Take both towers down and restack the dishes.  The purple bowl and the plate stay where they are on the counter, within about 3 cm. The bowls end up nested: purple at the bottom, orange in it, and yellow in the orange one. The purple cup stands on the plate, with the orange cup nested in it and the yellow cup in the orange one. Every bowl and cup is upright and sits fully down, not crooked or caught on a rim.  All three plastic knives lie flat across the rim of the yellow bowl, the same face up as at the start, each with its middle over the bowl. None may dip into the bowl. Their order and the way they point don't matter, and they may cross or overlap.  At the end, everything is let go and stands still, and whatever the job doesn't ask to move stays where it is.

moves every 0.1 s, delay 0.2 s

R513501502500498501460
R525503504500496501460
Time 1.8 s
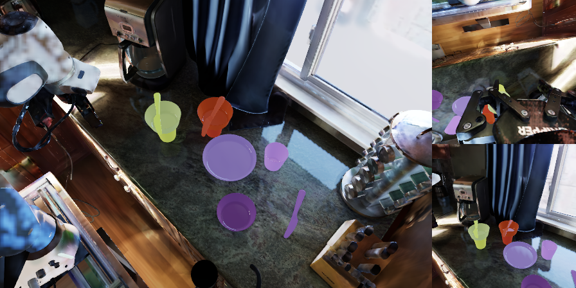C558 R413671381502599516445488583088e341595274

R550505508500492502460
R571507511499489503460
R586509513498487504463
R593511516497486505473
R596513517497485505482
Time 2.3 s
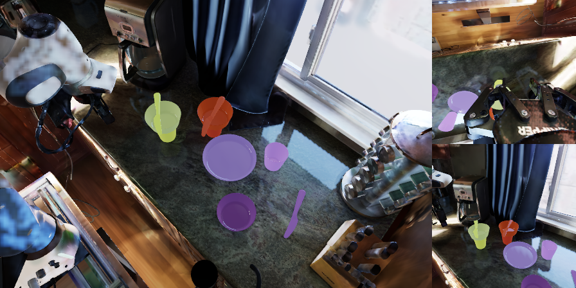C558 R424672383500598518439486578053e347590280

R597513518497485505492
R598513518497485504500
R598512519497485504500
R596512519497484505500
R593511519497484506500
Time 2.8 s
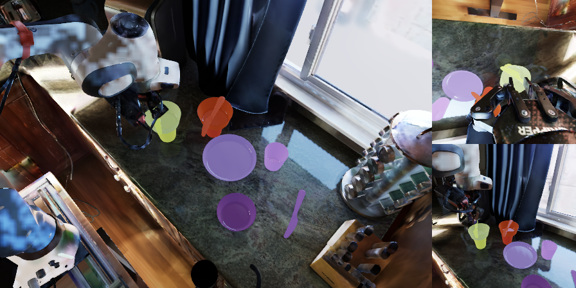C558 R457675387492598518427483566031e372580302

R592511519498484507500
R592512519498484507500
R591514519498483507500
R590516519498482507500
R574520518499486506500
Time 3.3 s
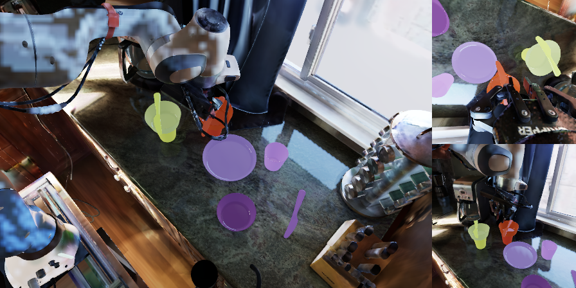C558 R490679392485598514417480552031e398585324

R559522515499491505500
R536517511500495504500
R519508508500497503500
R508500505500498502500
R502496503
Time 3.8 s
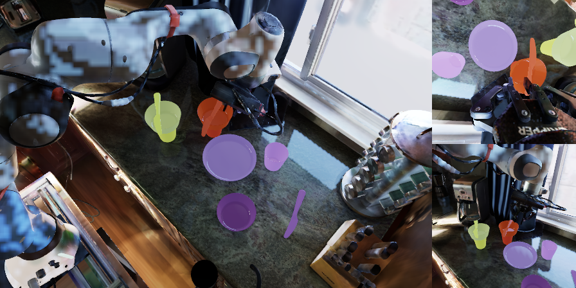C558 R512686396480597510412478542031e418599338

R500496501
R499498500
hold
hold
R500502501
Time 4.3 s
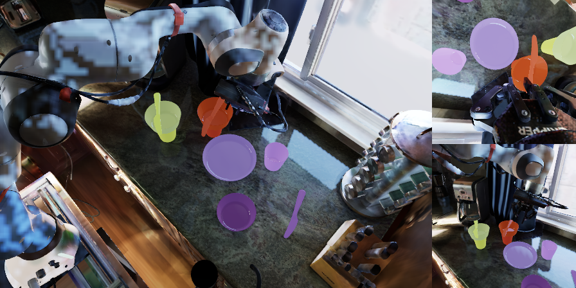C558 R513685397479597509411477541031e420601340

hold
hold
hold
hold
hold
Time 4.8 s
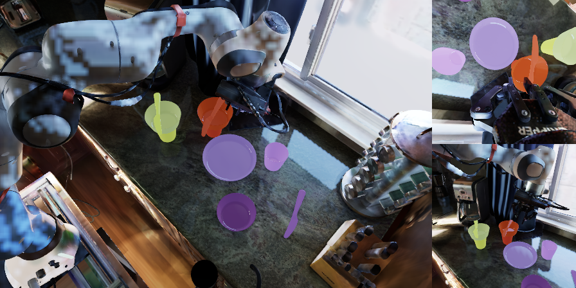C558 R514686397478597510412476540031e421602340

hold
R500506502
R501512505
R501518505
R502522504
R503524503
R504524502
R503522501
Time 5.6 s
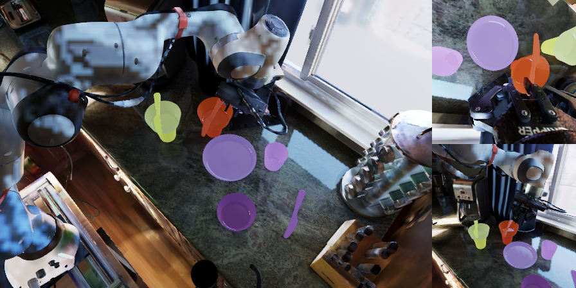C558 R513689398477597509412475540031e422603341

R501519500
R500514500
R500509499
R499506499
R499505499
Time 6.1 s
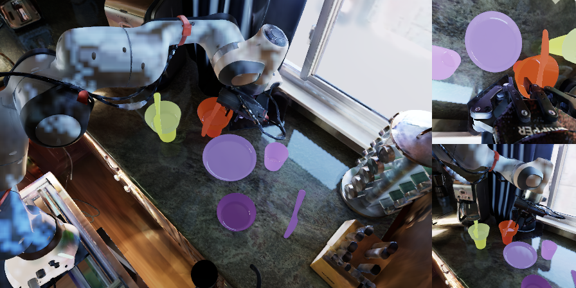C558 R513696398476597509412475540031e424605342

R499504499
R499503500
R499503500502500498470
R499503500502500498470
R498502499501500499472
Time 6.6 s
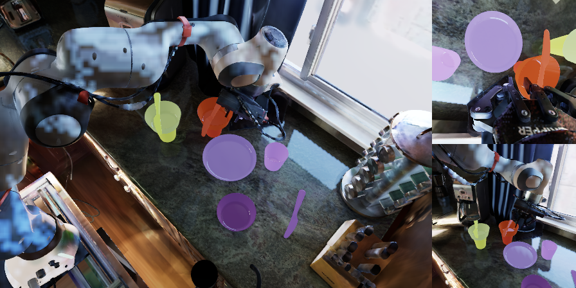C558 R513696398477597509412475540030e424605342

R497499498501500499481
R497497499501500500491
R498497499
R499498499
hold
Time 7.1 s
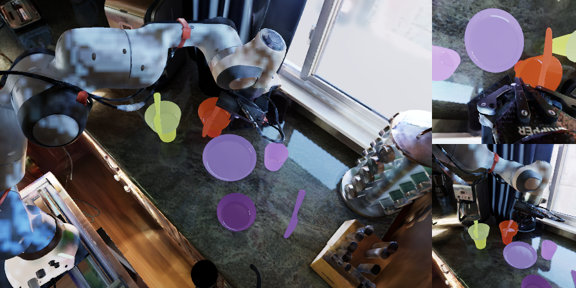C558 R513697398478597510412476540002e423604342

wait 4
R501491499
R502482497
R504472483
R506465468
R508471450
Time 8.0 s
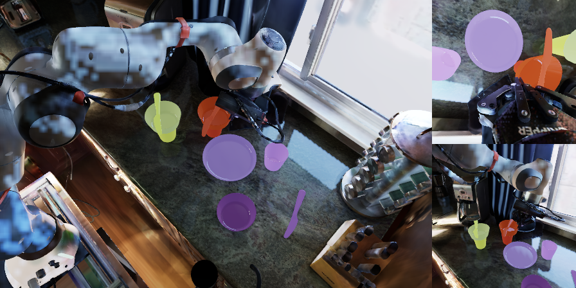C558 R514695397478597511412476540002e422603340

R510481437
R509495431497499501499
R507505429496499501499
R505510430496499501499
R506511431496499501499
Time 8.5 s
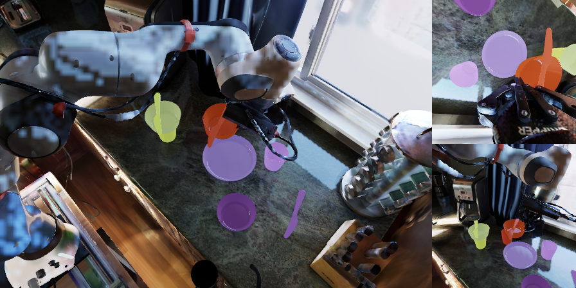C558 R519688380479597514412475540002e422599333

R507511432497499500499
R509511432497499499499
R510510433497498499499
R510510433497498499499
R511510434497499499499
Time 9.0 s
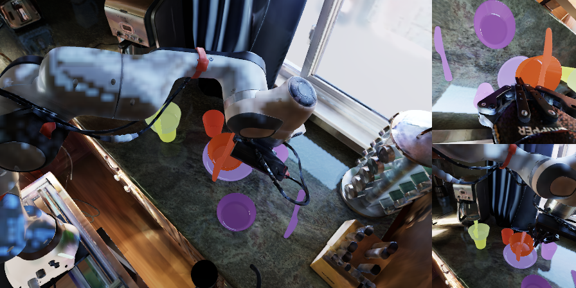C558 R522693355477596513412474540002e423598327

R512512434496499499499
R512515436496499499499
R513518438496499499499
R512520451496498500499
R511522462496498500499
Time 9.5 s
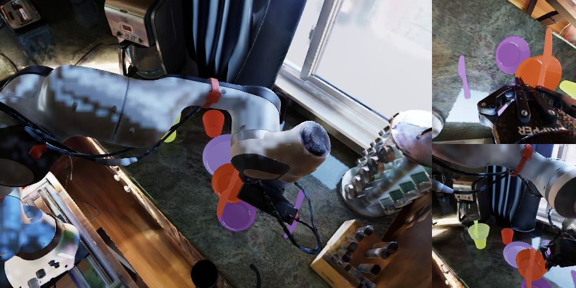C558 R525697331478597514412474540002e425598321

R509516478496498500499
R508510488496499500499
R507504494496499500499
R507501495496499500499
R507500495496499500499
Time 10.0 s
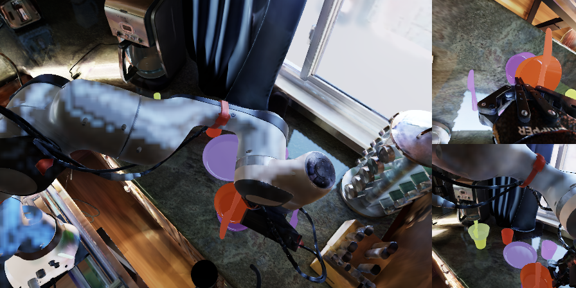C558 R526702320478597513412474540002e428600319

R507500495496499500499
R506500495496499500499
R505501496
R503501498
hold
hold
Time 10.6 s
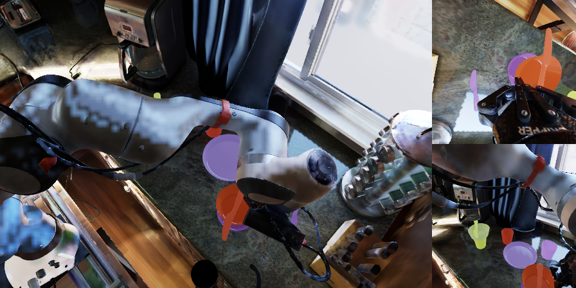C558 R528703319478597510411476539002e428601319

R498499500
R497498500
R497498500
R497498501
R498499501
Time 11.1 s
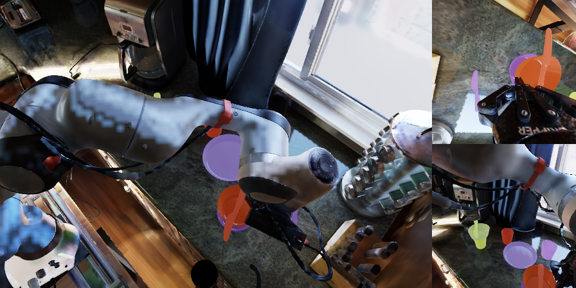C558 R529703319478597509411476540002e429601320

R498499501
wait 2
R501510501
R504521501
R504532501
R505541501
R505537502
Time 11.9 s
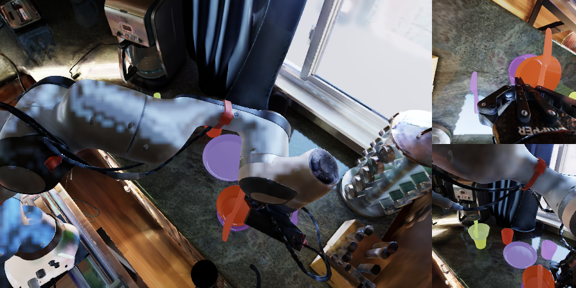C558 R528704319477597509412475540002e430602320

R504530503502500498499
R503519504503500497499
R502511504504500497499
R501507504504500497499
R501505504504500497499
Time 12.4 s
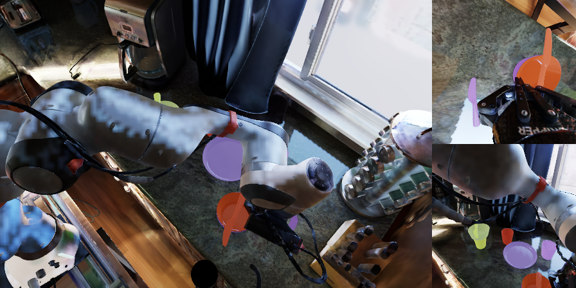C558 R528715318475597507412475541002e433606321

R501505505504500497499
R501505505504500497499
R501505505504500497520
R501505505504500497520
R500503504504500498519
R499501502503500498515
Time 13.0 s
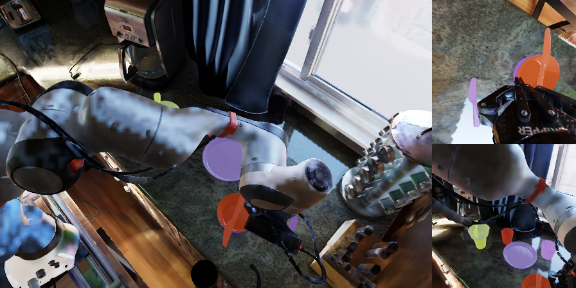C558 R528715318476597507412475541004e433606321

R499498501502500499506
R498497500
R498497501
hold
hold
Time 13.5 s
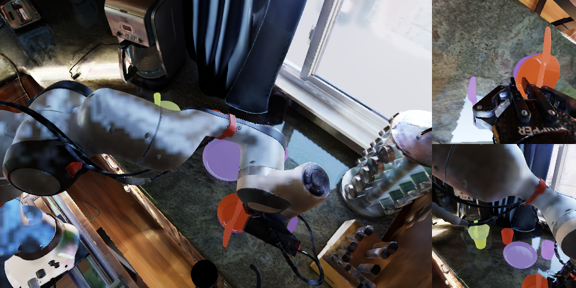C558 R528716319478597510412476540022e433605320

hold
R501502499
R501502499
R499489500
R496477501
R483466507496500492523
R469459512492501485523
R458463514490502482521
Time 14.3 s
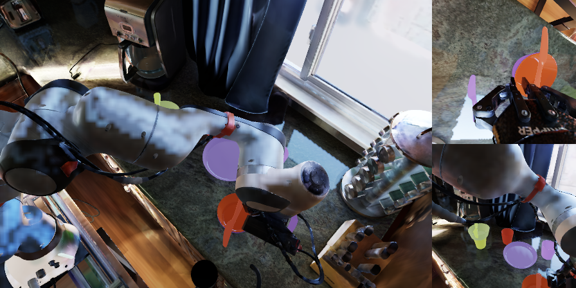C558 R528713320479597511411477540023e430602320

R450469515490502483512
R458481508494502489500
R470491500496502494500
R484497493497502497500
R494499490497502498500
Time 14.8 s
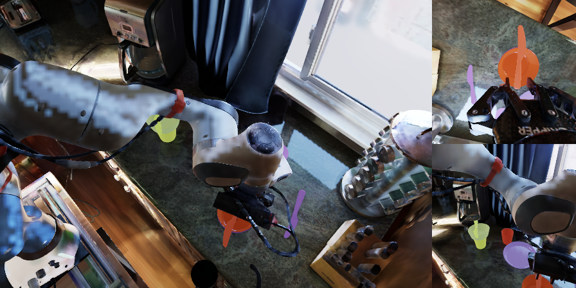C558 R519702326498600503409497541045e411589319

R499500491497502499500
R501498493497502500500
R502497496
R502497498
R501498499
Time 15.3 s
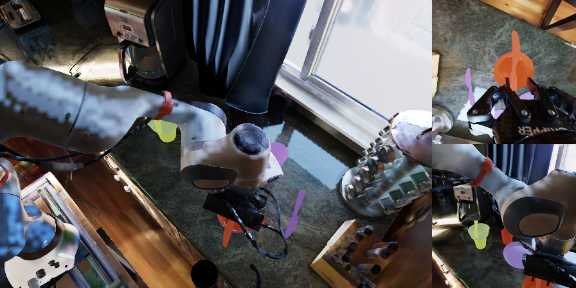C558 R516703325500600501409499542045e407587317

R501498499
R501498499
R501498500
hold
hold
hold
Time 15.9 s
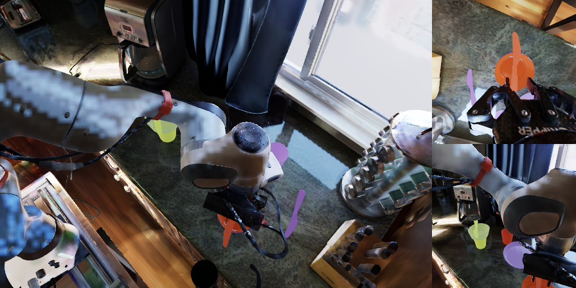C558 R516702324500600500410500543045e407586317

hold
hold
hold
hold
hold
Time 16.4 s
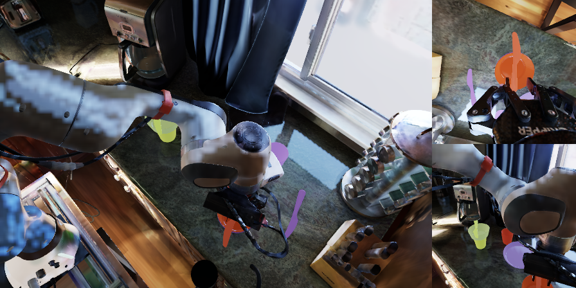C558 R516702324500600500410500543045e407587318

R502513498
R504524496
R504535496
R505543497
R505538498
R504531499502499498500
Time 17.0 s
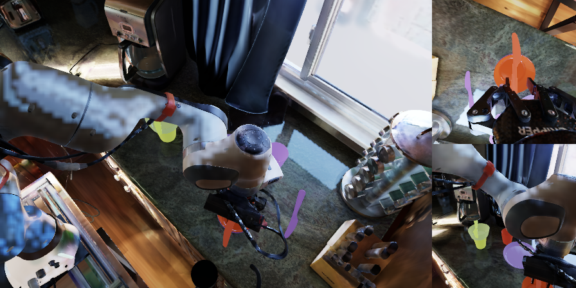C558 R515706324498600499410499543045e409588318

R503520501502499497500
R502512501503499497500
R501507502503499497500
R500506502504499498500
R500505503504499498500
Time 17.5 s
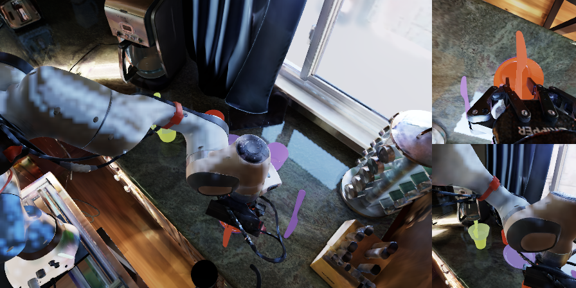C558 R516714323498600497410499543045e413590321

R500505502503499498500
R500505502503499498460
R500505502503499498460
R500505502503499498460
R500503501502499498468
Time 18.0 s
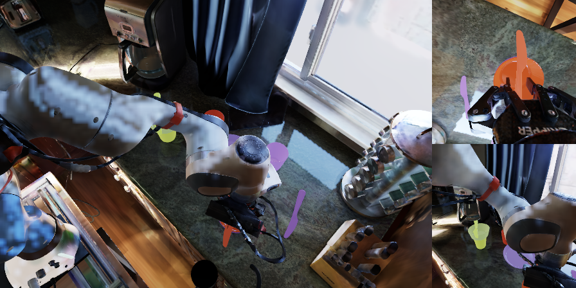C558 R516715323498600498410499543038e413590321

R500501501501500499477
R499499501501500500484
R499500501500500500484
R499500501500500500484
hold
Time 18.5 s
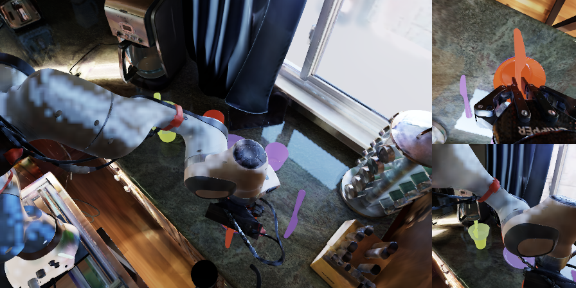C558 R516716323500600500409500542017e413590320

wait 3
R497487502
R495473504
R484457520500497500490
R472444535499494501490
R459446552499490501490
R450453562498487501490
R444466565498486501490
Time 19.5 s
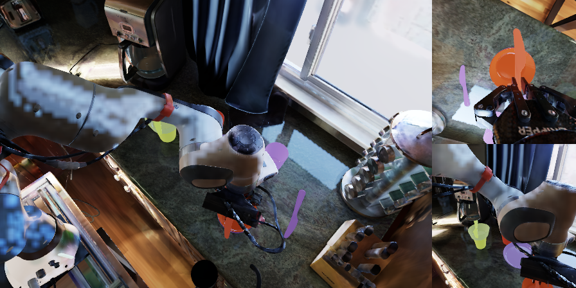C558 R514706330501600502407500538016e407587318

R443475564497487501490
R444480563497487501490
R446481561497487501490
R448481561497487500490
R449480561497487500490
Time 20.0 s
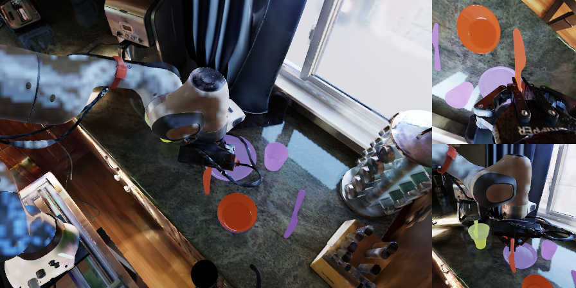C558 R495695359500600503402500519016e393582316

R450480561496487500490
R451479561496487500490
R453482561496486500490
R456483561496484500490
R467490550496489500490
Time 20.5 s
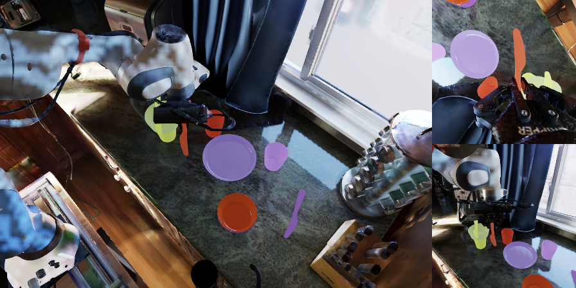C558 R474689387500600503400500498016e386580317

R477497539497495500490
R492501522497499500490
R502502510497501500490
R508500505497502500490
R510499504497503500490
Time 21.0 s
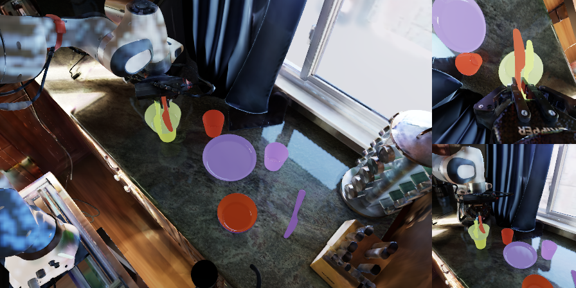C558 R460687404500600503401500485016e384580319

R510498504497503500490
R510498503497502500490
R508499502497501500490
R506499500
R503500500
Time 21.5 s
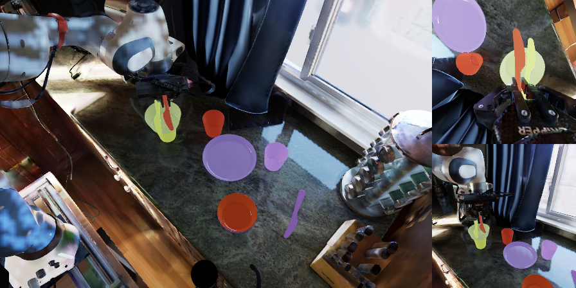C558 R461687405500600502401500486016e385581320

hold
hold
R498499499
R498499499
R499499498
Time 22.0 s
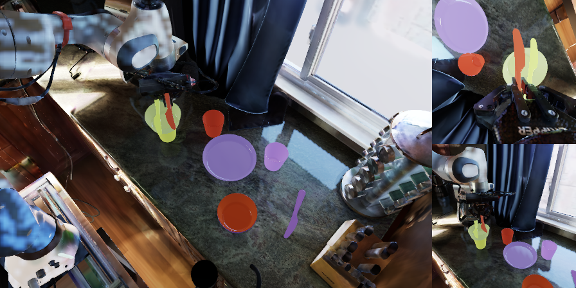C558 R462687405500600500401500486016e386581321

R499499498
R499499498
R499499498
R499499499
R499499499
R499499499
R499499499
R499499499
R498500499
R498501498
R498501498
R499501499
hold
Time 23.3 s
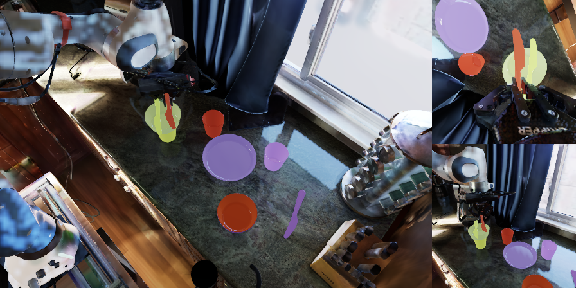C558 R462687405500600500401500486016e386581321

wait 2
R500512501500504500490
R500524501500508500490
R501527502500508499490
R503526504501505499490
R504519505501503499490
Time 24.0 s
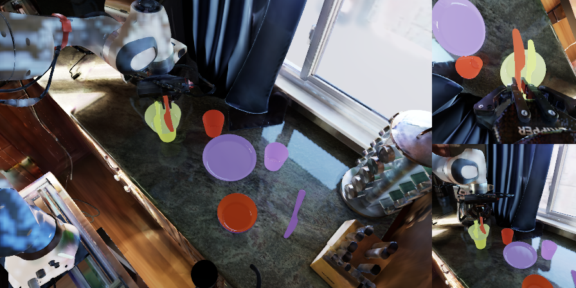C558 R461690404499600499401499490016e386581321

R504512506
R505508506
R505506506
R505505506501502499514
R505505506501502499508
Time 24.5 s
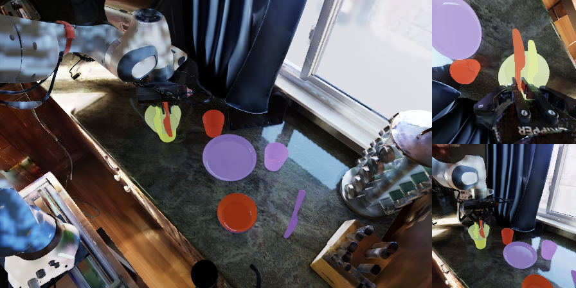C558 R460694403499600499400499492016e387581322

R505505506501502499508
R504505505
R503504504
R502502503
R501500502
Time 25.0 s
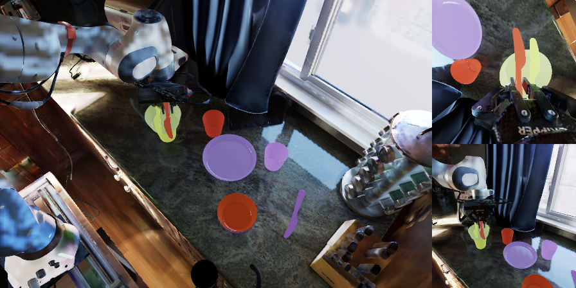C558 R461695404500600500400500494024e387581323

R501499502
R501498502
R501498501
R500487501
R499476500
R486461495500499496507
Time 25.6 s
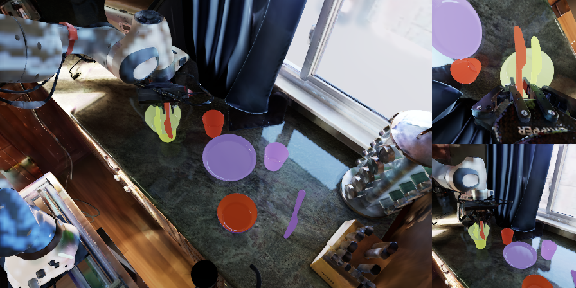C558 R462696404500600500400500494024e387581323

R473449488500498492507
R453463479501496484505
R437483472502494478500
R440506470502495482500
R451520471502497488500
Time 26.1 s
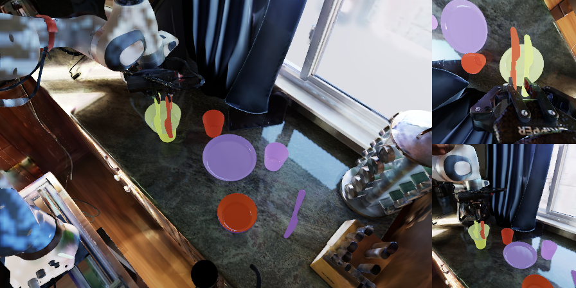C558 R457684406510599501401511491031e381580317

R472517475501499494500
R488510482501500497500
R496503489
R498500492
R499499493
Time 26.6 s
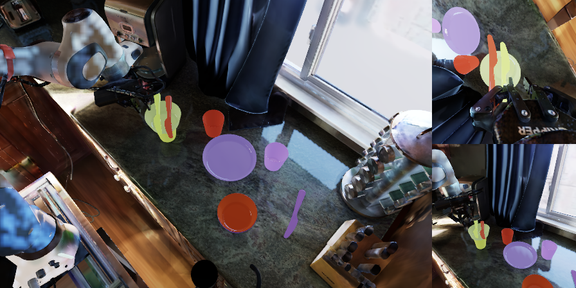C558 R443688400523597502403523488031e369579306

R499499493
R499499493
R499498494
R500498496
R501499498
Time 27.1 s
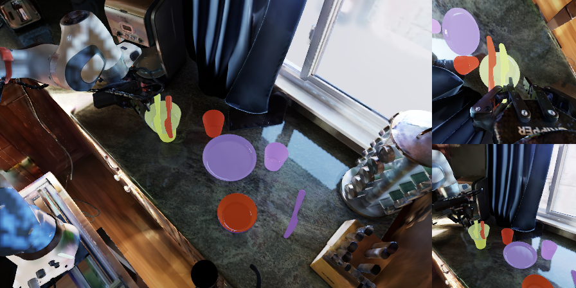C558 R443688399523597503404524488031e368579305

hold
hold
hold
hold
hold
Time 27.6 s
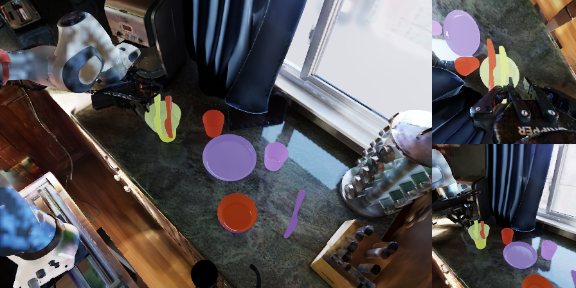C558 R443688398524597503404524489031e367580304

hold
hold
hold
hold
hold
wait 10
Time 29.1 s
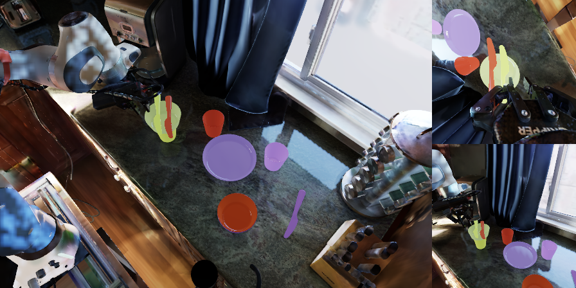C558 R443688399524597503404524488031e368580305

hold
R499506500
R500512502500502500500
R500517502
R500521502
R499521500
R498519499
R497514497
R496509497
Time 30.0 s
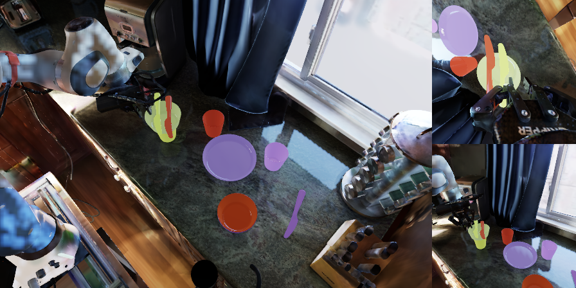C558 R444694400523597502403523488031e370579308

R496505497
R496503496
R496502497
R496502497
R496502497501502499470
R496502497501502499470
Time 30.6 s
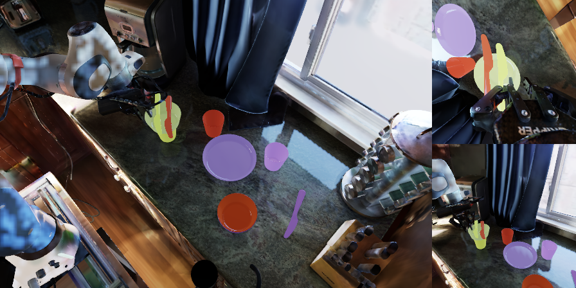C558 R443696399523597502403523488031e371579309

R496501497501502499472
R497500497501501499482
R498498497500501499491
R499497498
R500497498
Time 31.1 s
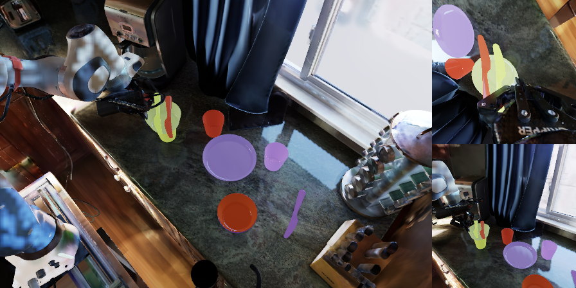C558 R443697399523597503403524490002e371579309

R500498499
hold
hold
hold
hold
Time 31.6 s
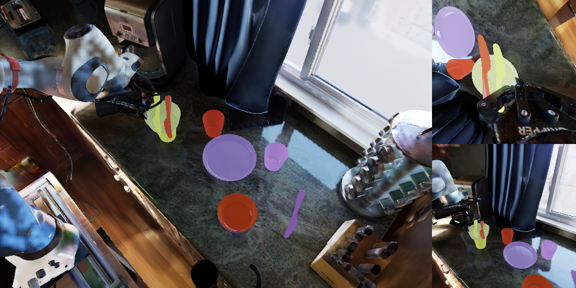C558 R443696399524597503403524490002e369579307

R501490498
R503480497
R513470487500502500499
R523462478500503500499
R534469466500510501499
R541478459500516502499
R545492455500518502499
R546501455500519502499
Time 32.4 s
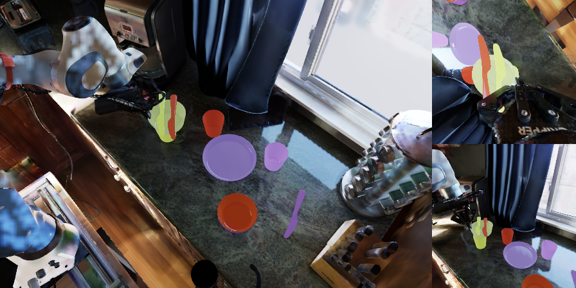C558 R449687391526596501404526498002e366580303

R547507456500519502499
R547510456500518502499
R548513457500518502499
R550514459500518502499
R552514461501518501499
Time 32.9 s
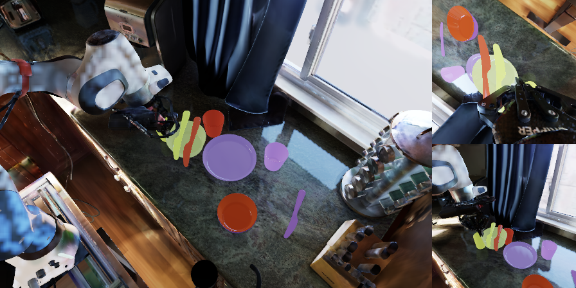C558 R466686372525597495406526521002e366580302

R555514462501518501499
R556515462501518501499
R557515462500518501499
R558517461500519500499
R558518461500520500499
